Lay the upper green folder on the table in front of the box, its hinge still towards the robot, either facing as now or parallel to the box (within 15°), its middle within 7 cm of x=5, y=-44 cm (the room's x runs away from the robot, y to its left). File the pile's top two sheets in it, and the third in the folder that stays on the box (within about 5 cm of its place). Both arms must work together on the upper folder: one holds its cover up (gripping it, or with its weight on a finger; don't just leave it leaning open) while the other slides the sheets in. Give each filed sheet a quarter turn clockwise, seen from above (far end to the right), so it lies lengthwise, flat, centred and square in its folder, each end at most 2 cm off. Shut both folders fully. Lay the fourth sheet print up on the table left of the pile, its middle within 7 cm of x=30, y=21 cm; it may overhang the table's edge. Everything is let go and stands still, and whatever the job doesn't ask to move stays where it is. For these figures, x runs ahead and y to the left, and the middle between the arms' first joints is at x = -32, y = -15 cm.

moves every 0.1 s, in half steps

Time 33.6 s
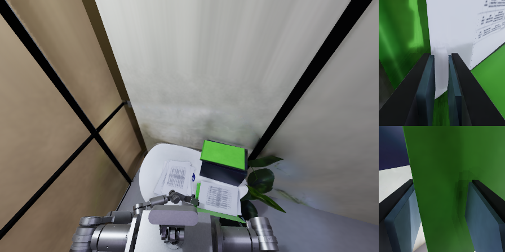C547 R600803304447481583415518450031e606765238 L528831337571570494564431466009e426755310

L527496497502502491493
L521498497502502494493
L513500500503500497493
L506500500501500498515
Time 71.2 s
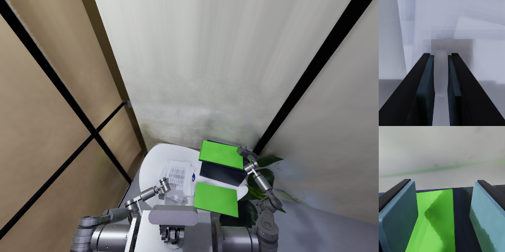C547 R628767434507557582594523476039e634732312 L453833358493600501515500599009e411757315

R498506499
R500506500
R500504500
R500504500
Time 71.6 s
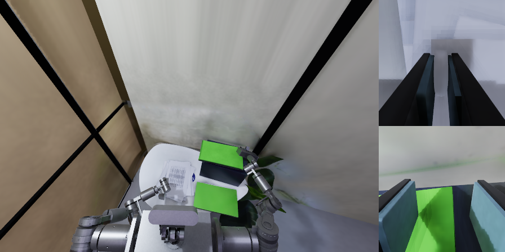C547 R628768434507557582594523476039e634732312 L453833358493600501515500599009e411757315

R500506500
R500506500
R500506500
R500506500
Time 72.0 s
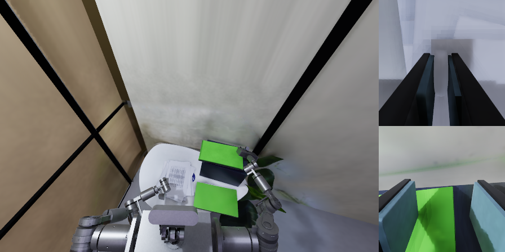C547 R628768434507556582595523477039e633733312 L453833358493600501515500599009e411757315

R500500500
R500500500
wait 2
R500500500500500503500
R499496502502500504500
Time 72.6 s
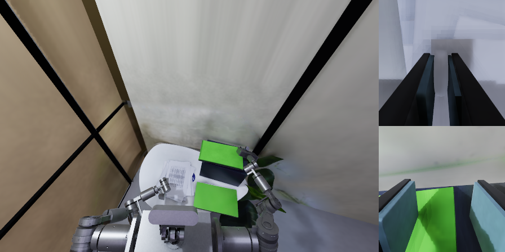C547 R628768434506556582594524477039e633733312 L453833358493600501515500599009e411757315

R496496502502500504500
R492498501500500506500
R492500501
R492500503
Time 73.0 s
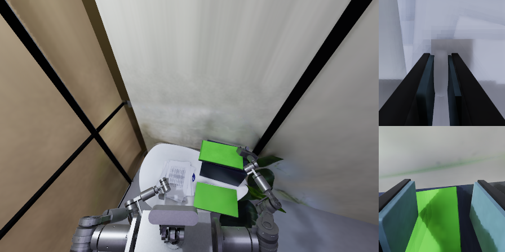C547 R627768434505556582594526476039e633733312 L453833358493600501515500599009e411757315

R492500503500500503500
R493500502502500504500
R497498500503500508500
R501500498504500511500
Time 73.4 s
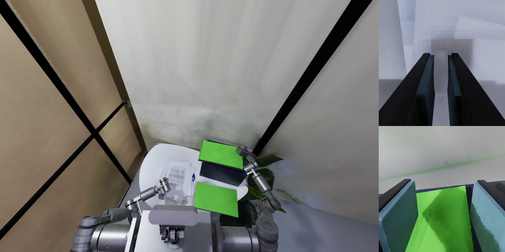C547 R625768435502555583592531477039e633733311 L453833358493600501515500599009e411757315

R504500498504500514493
R504500498504500517493
R507500498506500518492
R507500498506500518494
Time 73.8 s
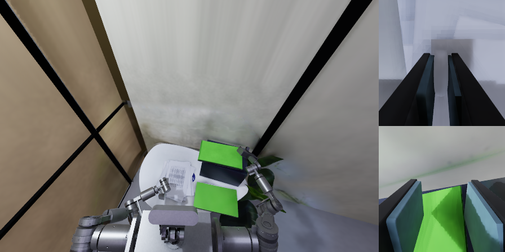C547 R625768435494552585588544479029e635734309 L453833358493600501515500599009e411757315

R507500498504502520494
R506500500506502521500
R504502498506500518495
R505502497504500517500
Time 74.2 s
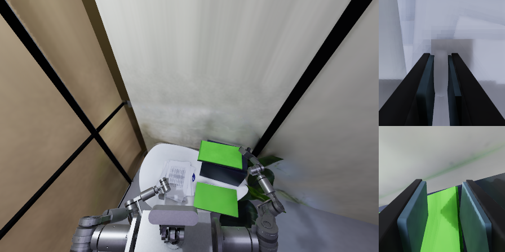C547 R626768434487547587580557481023e636734307 L453833358493600501515500599009e411757315

R504500498504502514500
R503500500503502508500
hold
hold
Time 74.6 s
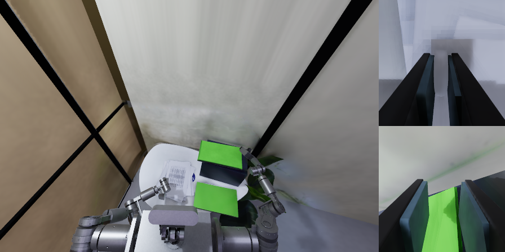C547 R626767434486544588576562481022e637734307 L453833358493600501515500599009e411757315

hold
hold
R500502500498498496500
R499504502496498489500
R497504500495500485500
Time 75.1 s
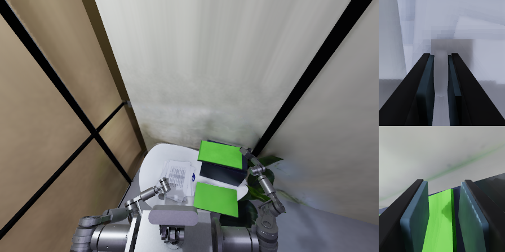C547 R627768434488546588580557481022e637733307 L453833358493600501515500599009e411757315

R497504500493500481500
R494504500493498481495
R494504500494498482495
R497502500496500486500
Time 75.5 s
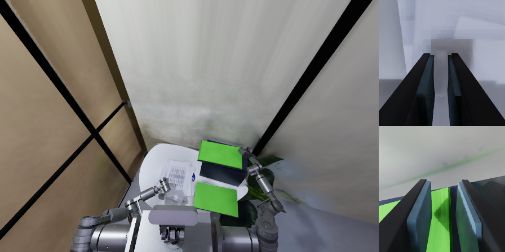C547 R627768434494551586587545479017e635734309 L453833358493600501515500599009e411757315

R499502502497500492500
hold
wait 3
R497500500
R496500502
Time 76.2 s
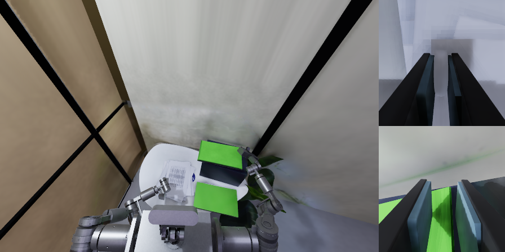C547 R627768435496552585588542478017e635733309 L453833358493600501515500599009e411757315

R496500502
R494498500
hold
hold
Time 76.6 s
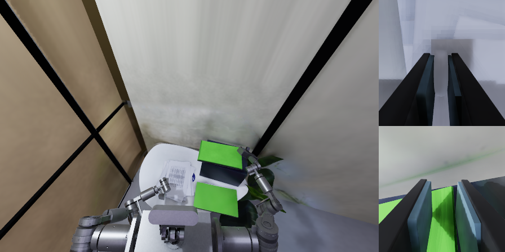C547 R626768435496553585588542478017e635734310 L453833358493600501515500599009e411757315

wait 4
R497500500
R496500502
R497500500500500500495
R498500499500500500495
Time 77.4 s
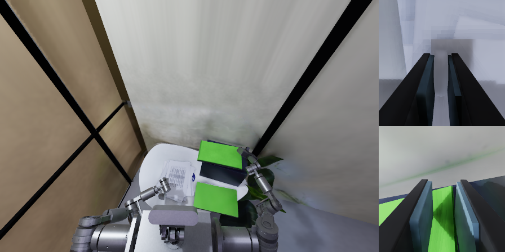C547 R626768435496553585588543478015e634734310 L453833358493600501515500599009e411757315

R500500500500500500495
R500500500500500500495
R500500500500500500495
R500500500500500500508
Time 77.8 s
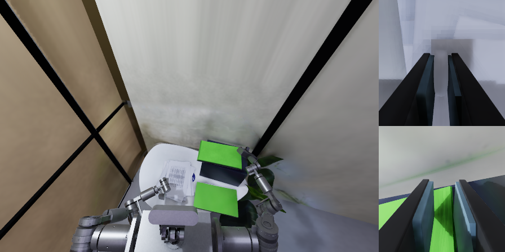C547 R625768435496553585588543478014e634734310 L453833358493600501515500599009e411757315

hold
hold
hold
R500492500503500500500
R500484500507500498500
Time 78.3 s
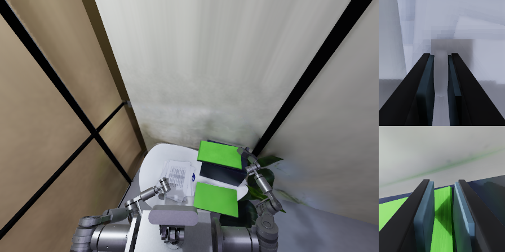C547 R625768435496552585588542479013e634734309 L453833358493600501515500599009e411757315

R498480499510500498500
R500476497513500498500
R500478497513500498500
R498482496511500499500
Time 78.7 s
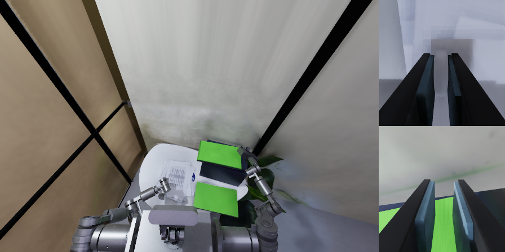C547 R625763434497545589589542482012e635737306 L453833358493600501515500599009e411757315

R500490497506500500500
hold
hold
hold
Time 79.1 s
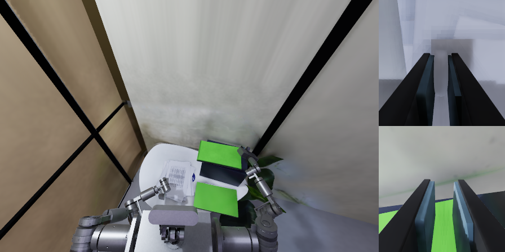C547 R625763434497543590589542483012e635737306 L453833358493600501515500599009e411757315

R502504504488496505514
R505512507475494510500
R513506506485496508495
R511512502496498507490
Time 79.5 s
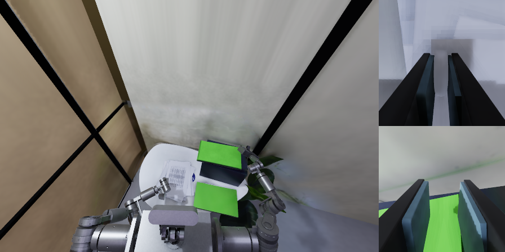C547 R625765435490552585587546482019e637730310 L453833358493600501515500599009e411757315

R508518499499500504495
R504516498500500503500
R498512499
R497510500
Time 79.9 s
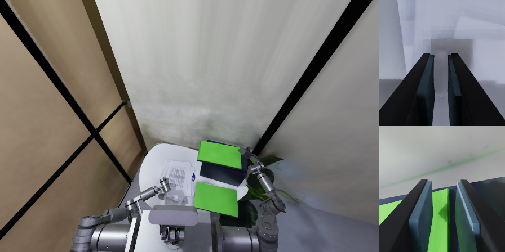C547 R626768434489552585586548481016e637731309 L453833358493600501515500599009e411757315

R496508502
R493504502
R493502502
R493500502
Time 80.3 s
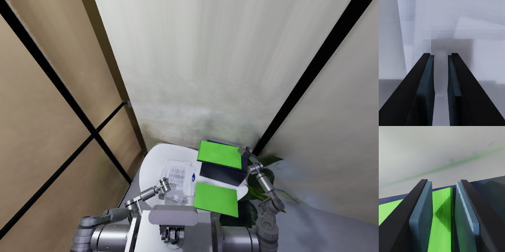C547 R625768435489552585586547482016e636731310 L453833358493600501515500599009e411757315

R493500502
R493502502
R494500500
R496500499
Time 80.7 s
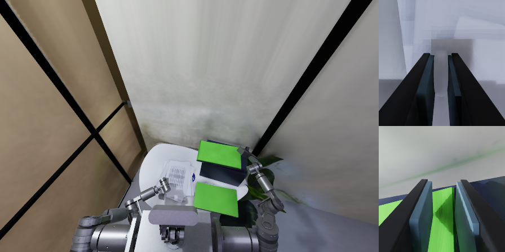C547 R624768435490552585586547482016e636732310 L453833358493600501515500599009e411757315

hold
hold
hold
hold
R500500500500502500495
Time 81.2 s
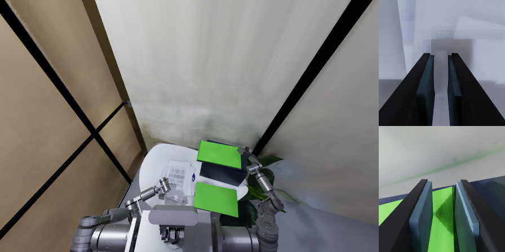C547 R624768435490552585586547481015e636732310 L453833358493600501515500599009e411757315

R500500500500500500495
R499500502500500500495
R502500501500500500495
R500500500500500500495
